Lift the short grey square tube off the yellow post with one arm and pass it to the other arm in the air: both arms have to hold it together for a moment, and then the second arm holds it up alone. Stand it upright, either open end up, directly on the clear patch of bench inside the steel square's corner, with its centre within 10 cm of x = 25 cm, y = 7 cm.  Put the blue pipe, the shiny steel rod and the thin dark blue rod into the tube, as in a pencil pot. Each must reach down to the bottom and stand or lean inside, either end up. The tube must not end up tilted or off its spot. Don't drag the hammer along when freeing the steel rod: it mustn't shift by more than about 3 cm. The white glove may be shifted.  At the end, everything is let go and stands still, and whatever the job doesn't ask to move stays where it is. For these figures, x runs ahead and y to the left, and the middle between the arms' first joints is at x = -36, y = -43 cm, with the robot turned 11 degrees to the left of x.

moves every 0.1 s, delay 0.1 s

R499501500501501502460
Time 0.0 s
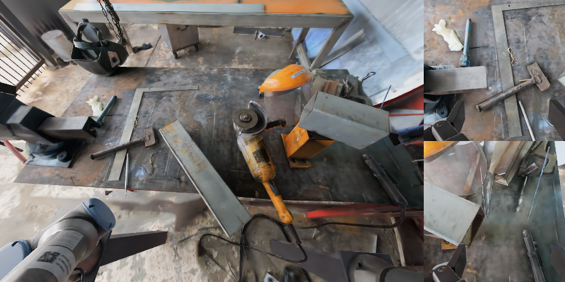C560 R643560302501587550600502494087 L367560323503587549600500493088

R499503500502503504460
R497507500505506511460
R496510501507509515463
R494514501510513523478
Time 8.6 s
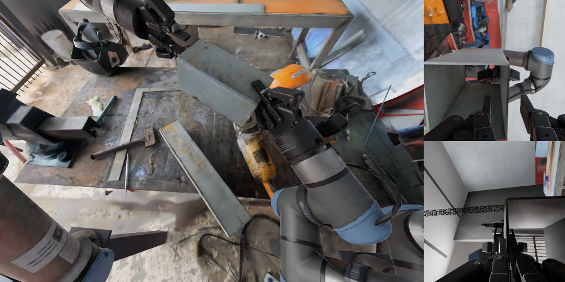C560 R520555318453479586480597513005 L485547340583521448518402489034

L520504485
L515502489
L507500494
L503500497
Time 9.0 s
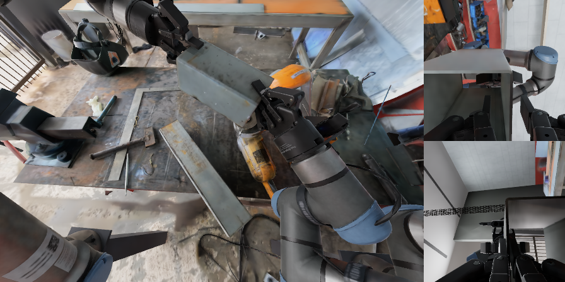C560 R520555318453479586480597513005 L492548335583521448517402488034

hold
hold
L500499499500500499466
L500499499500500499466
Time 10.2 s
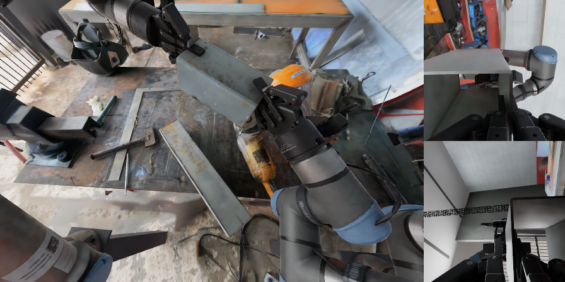C560 R521555318453478585478597513021 L492548335583521448516402488005

hold
hold
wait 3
R502501496 L495498503
R504502492 L490497506
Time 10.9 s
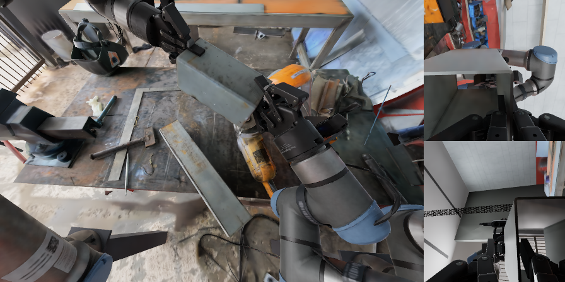C560 R520555318453478585479597513030 L492548335583520448516402488005

R511504482 L478496514501499501495
R515505474 L471496520
R521502463 L465504528503498507495
R524498457 L466513532504497513495
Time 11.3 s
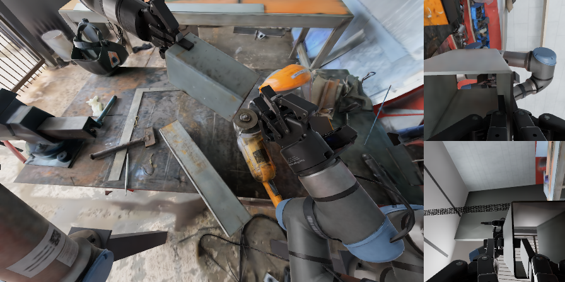C560 R524557311453478585480597513030 L484547340583522449518402487005

R524490460 L464526539507494522495
R520486466 L463532542509493526495
R513487478 L460539548511491530495
R509492485 L458542550511491532495
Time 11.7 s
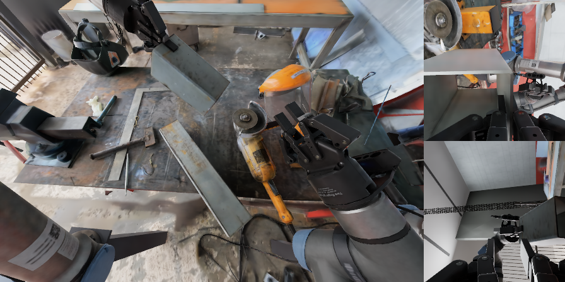C560 R532554297453478585479597514030 L471557354577548458544412481005

R504496495 L457546550511490533495
R502498498 L458548547511491534495
L461555543512490534495
L464559539512491534495
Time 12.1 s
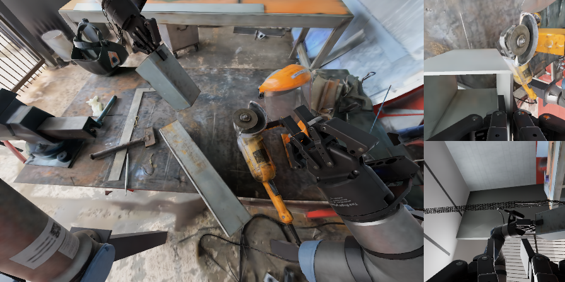C560 R533553295453478585480597514030 L456574372553581475578442477005

L468564532511491533495
L471563528511491532495
L475561521510492528495
L479554519509493525495
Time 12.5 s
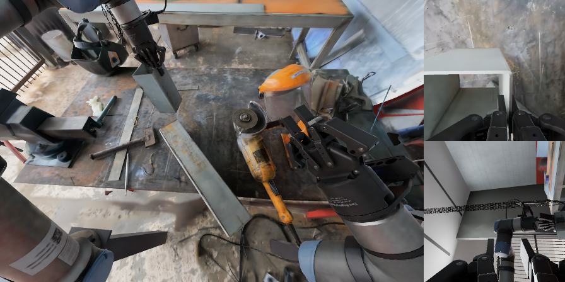C560 R533553295453478585479597514030 L444597384517598492597482482005

L486546512506496517495
L491542509504497511495
L496530504502499504495
L498521503
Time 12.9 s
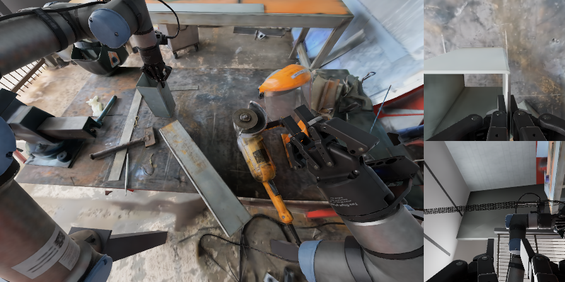C560 R533553295453478585479597514030 L439614388497600499599503487005

L500509501
L500504501
hold
hold
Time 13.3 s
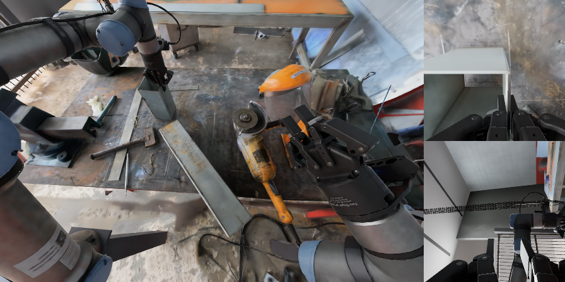C560 R533553295453478585479597514030 L439617388497600500599503487005

L500502501500501503495
L499504501500501506495
L499505502500502507495
L499505502500501507495
L500505502500501504495
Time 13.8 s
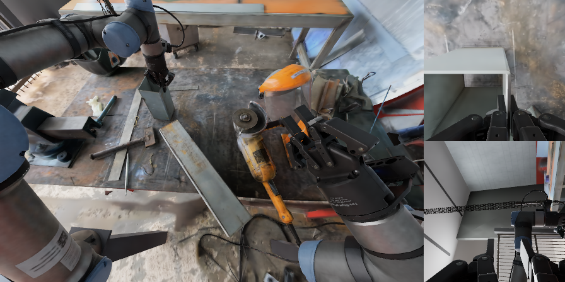C560 R533553295453478585479597514030 L439619388490600499599509486005

L499505501
L499503501
L499502500
hold
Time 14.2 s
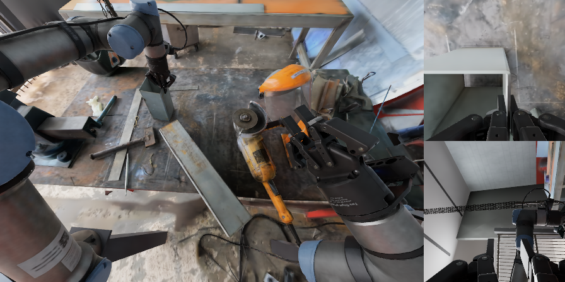C560 R533553295453478585479597514030 L439621388488599499598512485005

hold
L499499501500500500519
L499499501500500500519
L499499501500500500519
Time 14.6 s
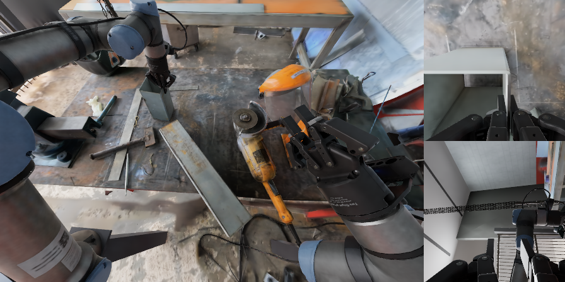C560 R533553295453478585479597514030 L439621388488599499598512485010

L500501500500500500509
L501501500
hold
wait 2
L500495499500500500520
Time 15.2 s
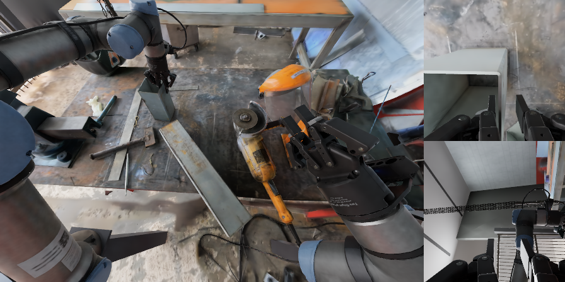C560 R533553295453478585479597514030 L438621389488599500598512485024

L500489499500500500520
L500471500500500500520
L501457501501500500508
L494450503
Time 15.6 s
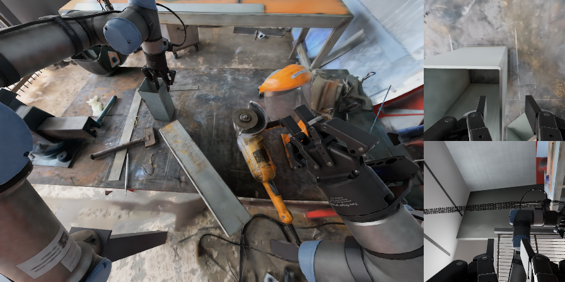C560 R533553295453478585479597514030 L438615388488599499598512485044

L488452504
L470465509500500499500
L458477513
L440491519500499498500
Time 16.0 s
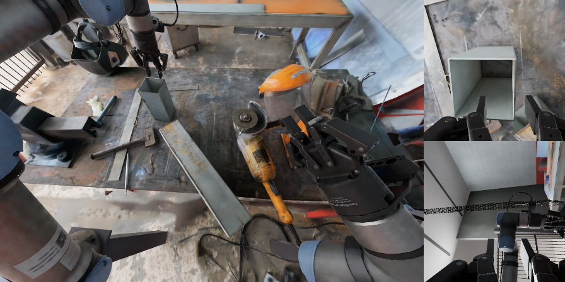C560 R533553295453478585479597514030 L432600390488599499598512485044

L432495522501499498500
L424500524501498497500
L424502523
L425507523500499498500
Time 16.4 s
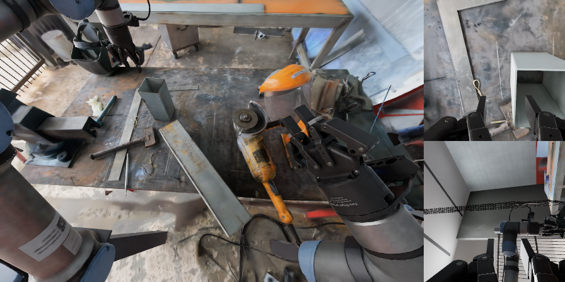C560 R533553295453478585479597514030 L408599398491600500599509487044

L426513524500499498500
L429523524500499497500
L430529524
L435538523501499498500
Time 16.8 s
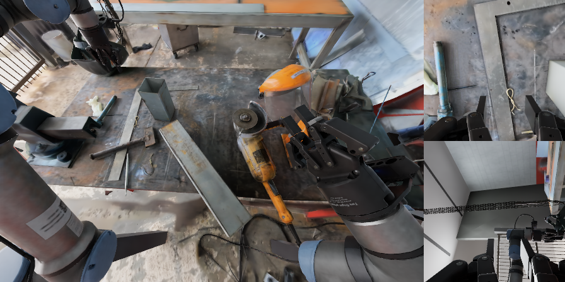C560 R533553295453478585479597514030 L381605407494600499599506488044

L437543523501499498500
L441549521500498497500
L442551521
L445550520500499498500
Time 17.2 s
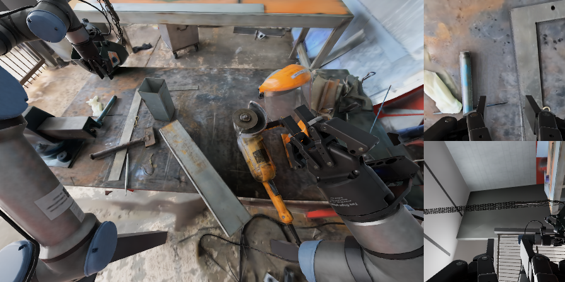C560 R533553295453478585479597514030 L359621415497600500599503489044

L446549520501499498500
L459545514
L472541510
L488531504
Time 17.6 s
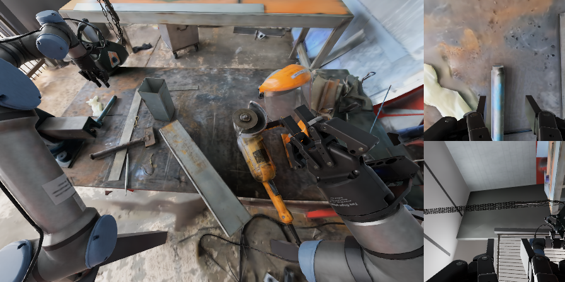C560 R533553295453478585479597514030 L342638421499600500600501491044

L494524502
L499511500
L499505500
hold
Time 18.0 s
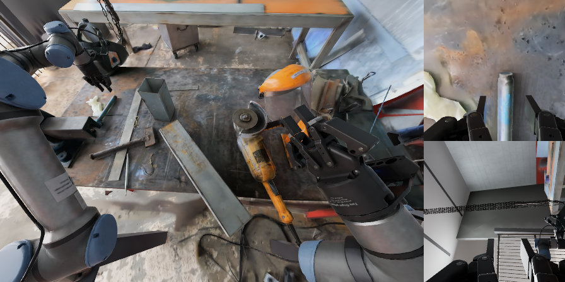C560 R533553295453478585479597514030 L340645422499600500600501491044

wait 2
L500506500
L500511499500501499500
L502524499
L503533499499502499500
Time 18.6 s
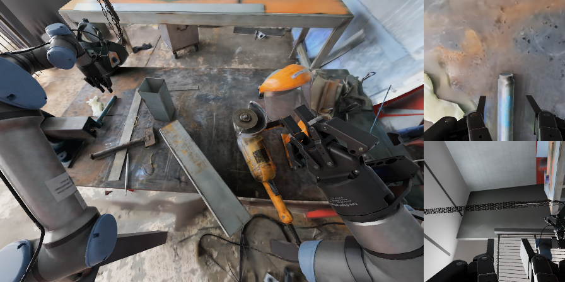C560 R533553295453478585479597514030 L340648422500600500600500490044

L502536500
L502531500
L501522500
L501515500
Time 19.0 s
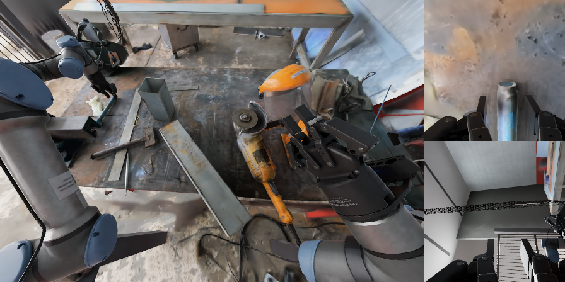C560 R533553295453478585479597514030 L340659422500600500599500489044

L501507500
L501503500
hold
hold
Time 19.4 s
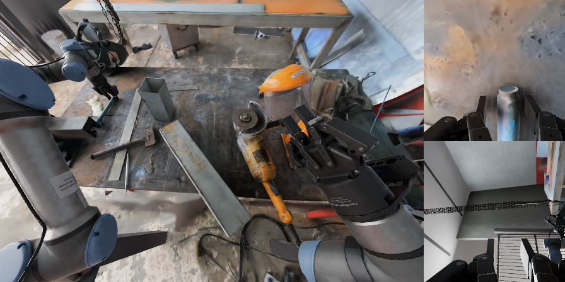C560 R533553295453478585479597514030 L340662422500600500599500489044

hold
L501500500500500500460
L501500500500500500460
L500500500500500500460
L500500500500500500471
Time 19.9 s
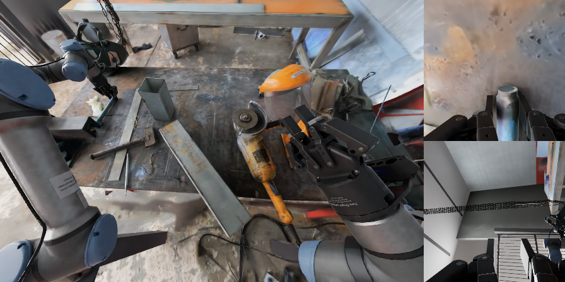C560 R533553295453478585479597514030 L341662422500600500599500489026

L500500500500500500476
L500500500500500500476
L500495499502500500476
L500490499503500500490
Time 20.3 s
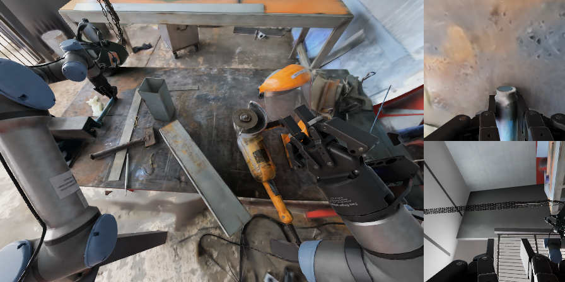C560 R533553295453478585479597514030 L341662422500600500599500489024

L500477497508500499490
L498466496512500499490
L497451490518500498490
L497444486520500498490
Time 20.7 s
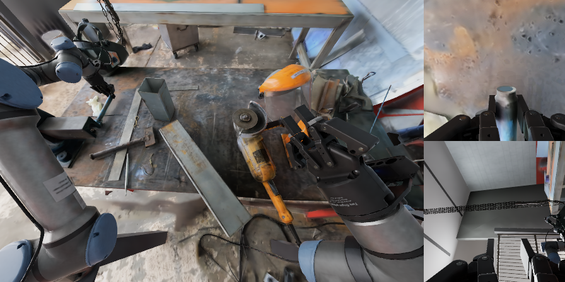C560 R533553295453478585479597514030 L341654420501599510599500489024

L496438478523500498490
L496440473523500498490
L495444466524500497490
L495447462524500497490
